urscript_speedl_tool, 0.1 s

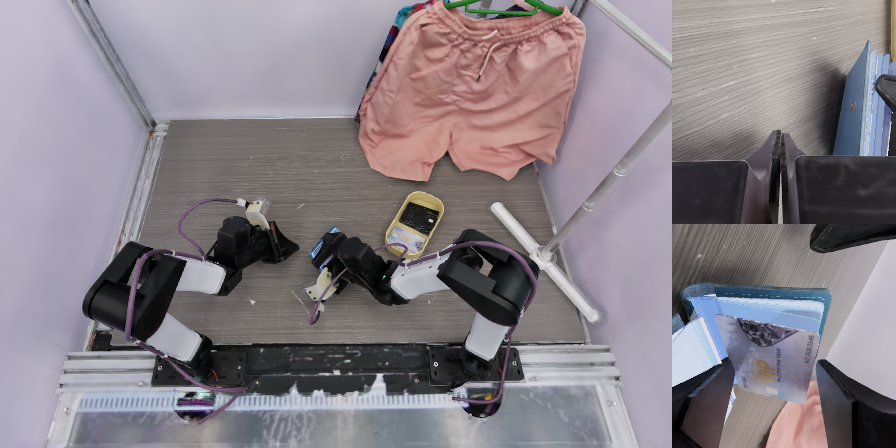R -25 905 452, -62 57 53, -44 -82 37, 61. L -122 913 462, 62 46 64, 76 -57 -32, 0. Camera 949, -1 87 50, 100 2 0

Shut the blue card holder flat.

speedl(in_tool([0.001, -0.004, 0.009, 0.05, -0.03, -0.10]), a=5) # right
rq_move(89) # right
speedl(in_tool([-0.025, 0.045, 0.015, 0.00, 0.00, 0.00]), a=5) # left
rq_move(255) # left
